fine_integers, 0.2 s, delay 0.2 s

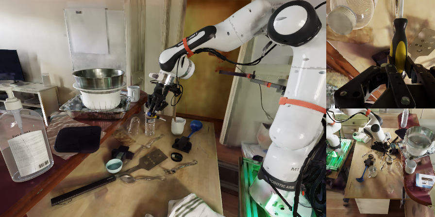R 585 -63 196, 20 33 -92, -95 31 -10, 20. Camera 239 621 544, 36 -85 -38, -91 -41 6
58492,-6259,19612,-16450,22238,2100,2003

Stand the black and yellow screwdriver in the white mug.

59080,-16574,26170,-11257,21571,5233,45
